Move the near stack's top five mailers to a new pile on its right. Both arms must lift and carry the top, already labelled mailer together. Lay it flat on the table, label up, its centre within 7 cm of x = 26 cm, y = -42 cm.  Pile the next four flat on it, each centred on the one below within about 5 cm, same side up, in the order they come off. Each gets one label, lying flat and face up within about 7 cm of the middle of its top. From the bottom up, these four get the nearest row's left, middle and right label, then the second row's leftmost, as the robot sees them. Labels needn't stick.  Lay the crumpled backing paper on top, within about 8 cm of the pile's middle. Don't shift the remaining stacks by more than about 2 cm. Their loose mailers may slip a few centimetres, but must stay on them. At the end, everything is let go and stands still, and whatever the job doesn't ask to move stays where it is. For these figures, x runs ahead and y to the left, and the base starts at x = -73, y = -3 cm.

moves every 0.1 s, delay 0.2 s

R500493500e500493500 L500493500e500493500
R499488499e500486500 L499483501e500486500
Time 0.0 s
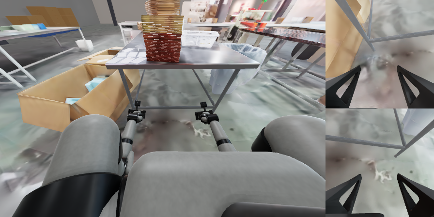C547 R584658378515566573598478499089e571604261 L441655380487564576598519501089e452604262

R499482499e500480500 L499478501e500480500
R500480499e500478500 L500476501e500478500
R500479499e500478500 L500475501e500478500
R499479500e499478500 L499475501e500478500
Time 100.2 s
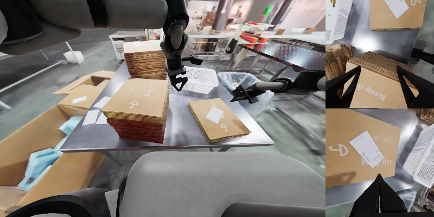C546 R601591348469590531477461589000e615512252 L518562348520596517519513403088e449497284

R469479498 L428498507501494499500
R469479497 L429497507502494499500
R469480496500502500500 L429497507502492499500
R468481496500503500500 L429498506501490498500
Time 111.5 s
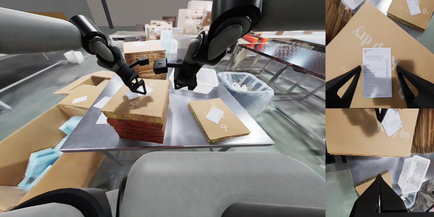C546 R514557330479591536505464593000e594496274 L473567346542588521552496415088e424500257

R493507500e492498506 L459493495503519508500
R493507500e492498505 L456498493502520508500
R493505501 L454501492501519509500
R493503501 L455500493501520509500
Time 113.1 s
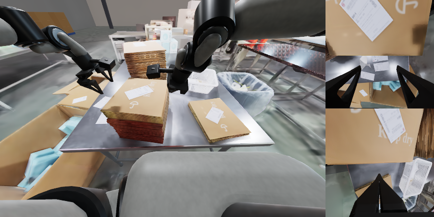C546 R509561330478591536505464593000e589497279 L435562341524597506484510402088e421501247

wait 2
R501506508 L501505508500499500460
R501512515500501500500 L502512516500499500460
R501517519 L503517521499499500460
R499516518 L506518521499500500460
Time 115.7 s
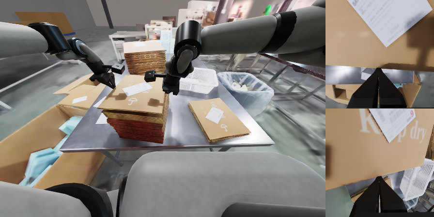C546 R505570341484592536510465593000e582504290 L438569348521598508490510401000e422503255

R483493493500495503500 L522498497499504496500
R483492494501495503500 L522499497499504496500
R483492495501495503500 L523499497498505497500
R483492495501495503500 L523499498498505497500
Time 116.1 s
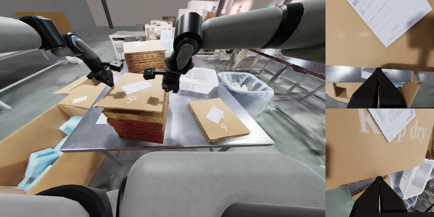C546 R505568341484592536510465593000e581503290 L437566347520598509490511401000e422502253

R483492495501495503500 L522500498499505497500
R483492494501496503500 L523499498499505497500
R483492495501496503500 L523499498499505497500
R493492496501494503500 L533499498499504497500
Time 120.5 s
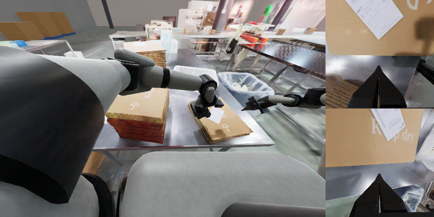C546 R627608346469589532477460589000e617523261 L553607332520596517518514403000e474529306

R496498498 L497501500
R497498498 L497501499
R498498499 L497502499
R498498499 L498501499
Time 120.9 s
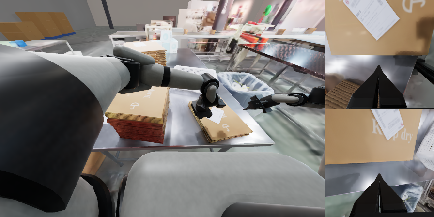C546 R628606345469589532477460589000e617522260 L553605331520596518517514403000e474527305

R498498500
R499498500
hold
hold
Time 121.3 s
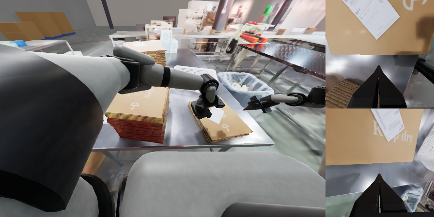C546 R627606345469590531476461589000e617522260 L553606331519597518517514402000e473527305

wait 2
R501498498500500500540 L494491502500500500540
R501496497500500500540 L488482503500500500540
R502494496500501500540 L478467506500500500540
R501494494500501500540 L473456509500500499535e476457484
R502495492500500500540 L465448513501499500522e472450477
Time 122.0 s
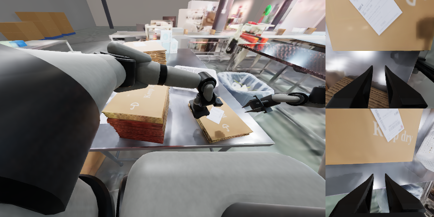C546 R627605345469590532476460589027e617521259 L550604331519597518518514403029e471525305

R503494493500500500535 L462443515502499500510
R503492492500501500518 L460443513
R501491491500501500506 L456444514
R503490490 L449451513
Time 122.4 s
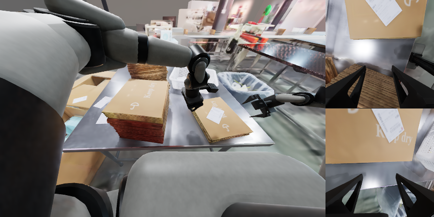C546 R628603342469590531476461589085e617519257 L536584335520597516518513402064e459508296

R505489489 L445457512
R504488488 L438470510
R503488487 L436478508503499500500
R503487487 L431490505503498500500
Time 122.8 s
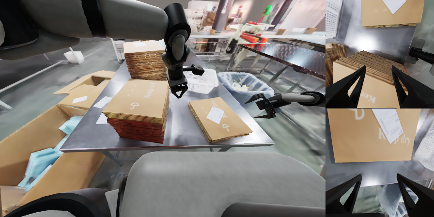C546 R628599338469590532476461589087e617516253 L516567339520597517518513403064e445498282

R504487486 L431495505503498500500
R504487486 L431497505
R504488486 L432497505502499501500
R503488487 L432497506504498501500
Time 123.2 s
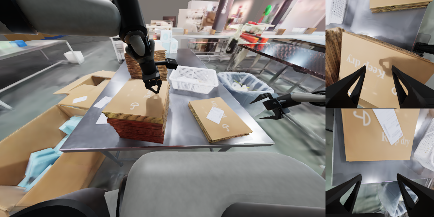C546 R629595333469590532476461589088e617512248 L489564342520596521520517403064e432496264

R502488487 L431497508506497500500
R502488488 L430498509508496500500
R503489488 L430500509509496501500
R503491489 L430503509510495501500
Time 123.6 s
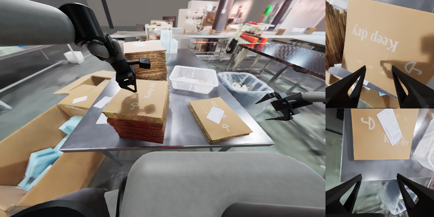C546 R630590328469590532476461589088e616509243 L463563345519594528521524405064e425497250

R502491490 L431502511511495501500
R501492490 L430504512511495501500
R502491491 L431506511510495501500
R502492491 L436519511511494501500
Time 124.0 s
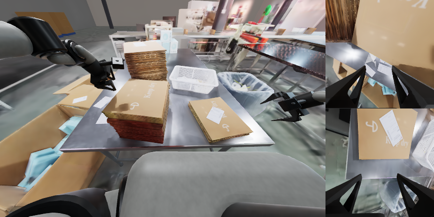C546 R631586324469590532476461589088e615507240 L436563349517589542526538411064e421500241

R502493492 L441528513512494501500
R501494493 L459544510509496501500
R501494493 L472554507507497501500
R501494494 L490557506505498501500
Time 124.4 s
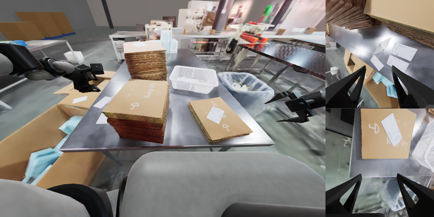C546 R632584321469590532476461589088e614506237 L411570355512580559533553422064e419504242

R501495495 L502556507504499500500
R501496495 L507547506503500500500
R500497496 L505541504503500500500
R500498496 L505528503
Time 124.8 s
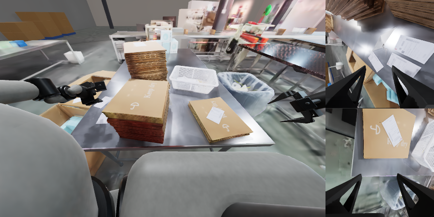C546 R632582319469590532476461589088e613505235 L406590357508575566536560428064e417510250

R500498497 L504521502501501501500
R500499498 L503510502
L503503502
L503501501
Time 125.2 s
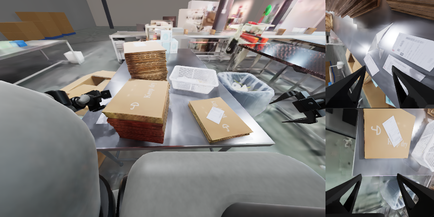C546 R632581318469590532476461589088e613504234 L406601358507573568536562430064e417514255

L502500501
L502500501
L502500501
hold
hold
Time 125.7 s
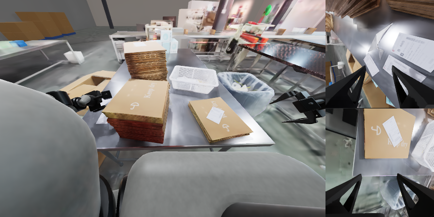C546 R632581318469590532477461589088e613504234 L407601358507573568536562430064e417515256

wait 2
L501506506
L502513512
L505521518
L507522523
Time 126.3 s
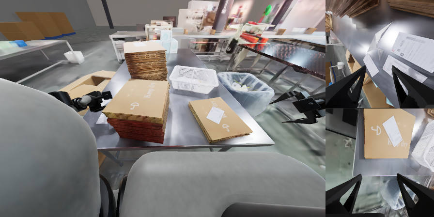C546 R632581318469590532477461589088e613504234 L406604359507573568535562430064e417516258

L507522523
L506521520
L504515516
L503510513
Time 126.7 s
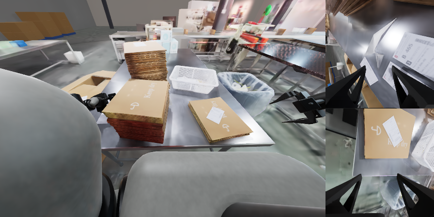C546 R632581318469590532477461589088e613504234 L408611366507573568535562430064e418522266

L502504507
L502500503
L500497502
L500496502
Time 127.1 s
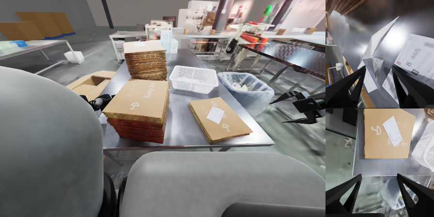C546 R632581318469590532477461589088e613504234 L409617370507574567535561429064e419527271

L500497502
L500497502
L500497502
L500497501
L500498501
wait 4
L500499500500500500495
L500499500500500500495
L500499500500500500492
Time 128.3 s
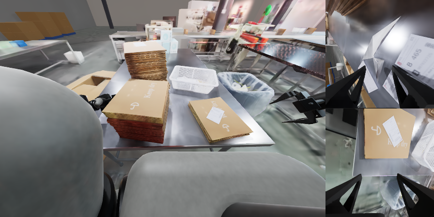C546 R632581318469590532477461589088e613504234 L409617371507573568535562430063e419527271

L500499500500500500492
L500499500500500500492
L500499500500500500492
L500499500500500500492
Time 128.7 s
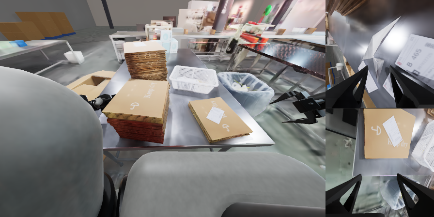C546 R632581318469590532477461589088e613504234 L409617371507573568535562430051e419527271

L500499500500500500492
L500499500500500500492
L500499500500500500492
L500500500500500500492
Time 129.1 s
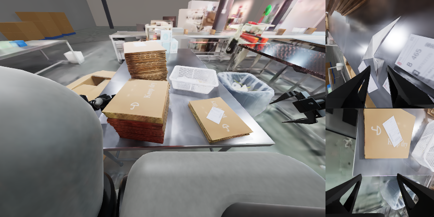C546 R632581318469590532477461589088e613504234 L409617371507573568535562430039e419527271

L499500500500500500492
L500499500500500500492
L500499500500500500492
L500499500500500500492
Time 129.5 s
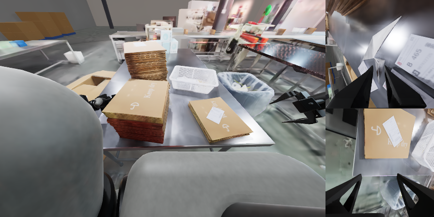C546 R632581318469590532477461589088e613504234 L409617371507573568535562430027e419527271

L500500499499500500492
L500500499499500500492
L500500499500500500495
L501500499500500500495
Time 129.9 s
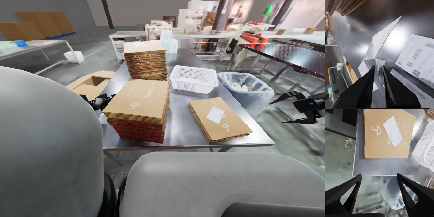C546 R632581318469590532477461589088e613504234 L409616371507573568535562430020e419527271

L498493496499500500506
L495485493
L492474489
L487468485
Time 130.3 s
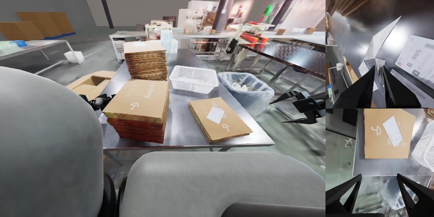C546 R632581318469590532477461589088e613504234 L409615371508573568535562429020e419526270

L488469486
L489473488
L493481490
L496486492
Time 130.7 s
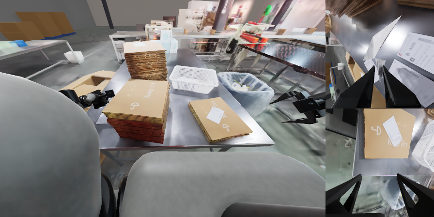C546 R632581318469590532477461589088e613504234 L405605366507573568534562429019e418519264

L499493495
L501497497
L501500497
L501500497
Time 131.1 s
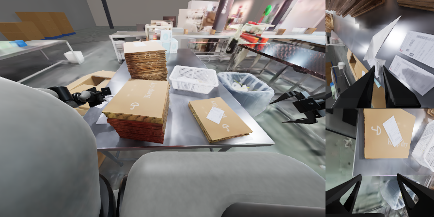C546 R632581318469590532477461589088e613504234 L404600364506573568534562430019e417516260

L501500498
L501500498
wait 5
L500489497
L500479493
L498459490
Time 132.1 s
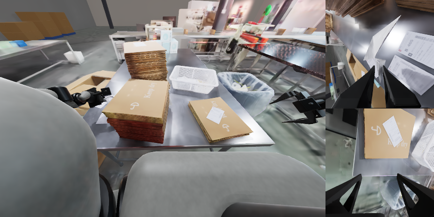C546 R632581318469590532477461589088e613504234 L404600364507573568535562429019e417516260

L495448486
L494437484
L494433482
L501433481
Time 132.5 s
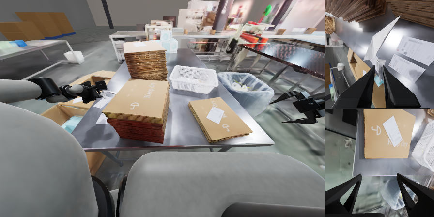C546 R632581318469590532477461589088e613504234 L406585359509574567534561428019e418509249

L507435481
L526446483501503500500
L541454486502506500500
L555472491501509500500
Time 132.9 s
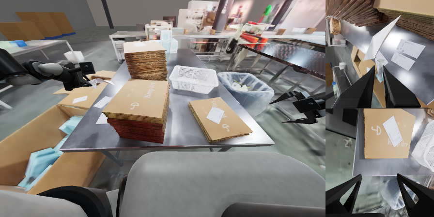C546 R632581318469590532477461589088e613504234 L409561351509574567534561428019e420503234

L561486495501510500500
L563497496500509500500
L563500498500509501500
L565497500501510501500
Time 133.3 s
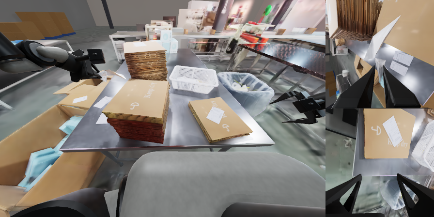C546 R632581318469590532477461589088e613504234 L431551347518573566525561425019e422502227

L567497501501510500500
L566500500500509500500
L566500499500510501500
L567498500501510501500
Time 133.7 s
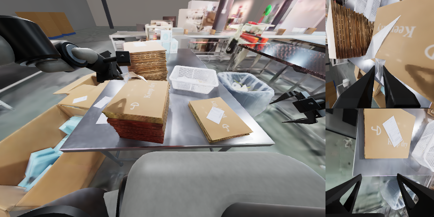C546 R632581318469590532477461589088e613504234 L457552346527573563515561422019e422500231

L568498500502510500500
L569497500502510500500
L568499499501510500500
L569498500501510501500
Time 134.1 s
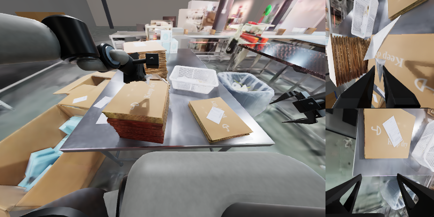C546 R632581318469590532477461589088e613504234 L480553346534573559506561421019e424498240

L569500499500511501500
L570501498500511500500
L568501499500510500500
L567501501501510500500e533496545
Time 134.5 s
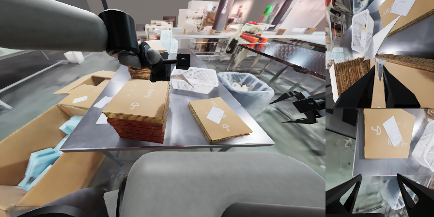C546 R632581318469590532477461589088e613504234 L511552344543573553492561421018e430495258

L569501500501510500500e537498544
L569507498501511500500
L569512497501512499500
L559527497500509500500
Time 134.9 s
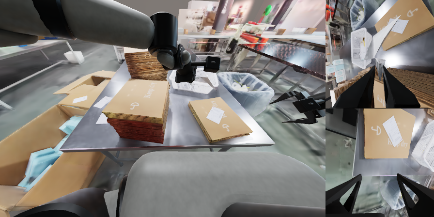C546 R632581318469590532477461589088e613504234 L537553344550573546481561423018e442495276

L553533498500507500500
L544539498501504500500
L534545498
L525550497
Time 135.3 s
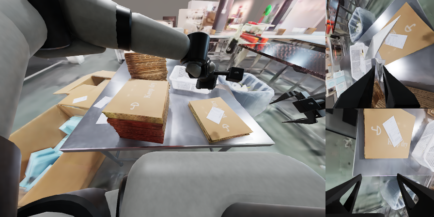C546 R632581318469590532477461589088e613504234 L559563343556573540473561426018e457501290

L522549498
L517551499
L515550499
L514543499
